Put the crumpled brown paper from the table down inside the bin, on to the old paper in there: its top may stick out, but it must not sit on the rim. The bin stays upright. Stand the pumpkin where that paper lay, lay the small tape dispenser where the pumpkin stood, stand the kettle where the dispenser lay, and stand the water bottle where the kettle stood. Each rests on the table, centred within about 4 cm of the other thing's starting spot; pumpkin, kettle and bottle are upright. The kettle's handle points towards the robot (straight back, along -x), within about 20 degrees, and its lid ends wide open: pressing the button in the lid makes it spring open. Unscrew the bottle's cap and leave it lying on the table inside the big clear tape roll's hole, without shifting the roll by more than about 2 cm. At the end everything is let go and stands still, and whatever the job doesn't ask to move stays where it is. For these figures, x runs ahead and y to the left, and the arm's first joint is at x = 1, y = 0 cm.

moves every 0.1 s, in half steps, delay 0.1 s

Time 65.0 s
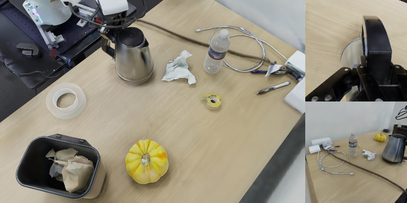C563 R469648381499600502544499590031e400513447

R500458502
R500462500494498497490
R500470500494498497490
R500482500
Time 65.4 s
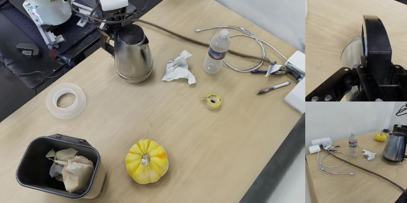C563 R469644381499600502544499590031e398513449

R498494502
R496506501
R496510501
R498510500
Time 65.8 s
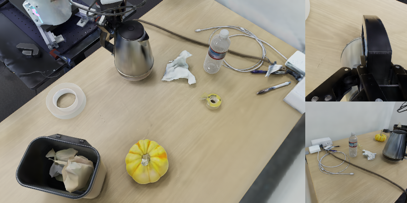C563 R469641382500600500543500590031e396514452

R503506496
R505504495
R505502495
R505502495
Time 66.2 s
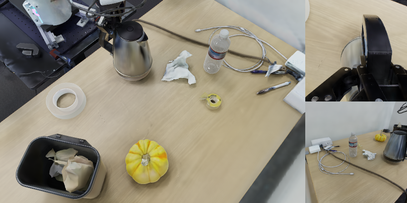C563 R468642382499600500543500590031e396514452

R505504497
R502504498
R502504498
R502504500
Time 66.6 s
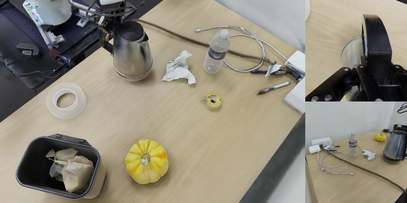C563 R468642382500600500543500590031e396514452

R502504500
R501488492500502500490
R503470486500504500490
R503452448500510500490
R504438413502514502490
R513446376502522502490
R523462354504526503490
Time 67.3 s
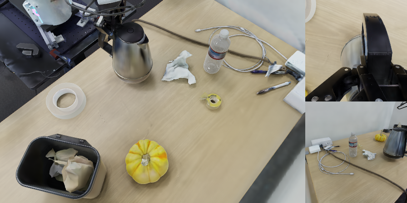C563 R469637375501600498546501589031e396513450

R550490349506528503490
R573512355507530505490
R599534372507528505490
R615548385508526503490
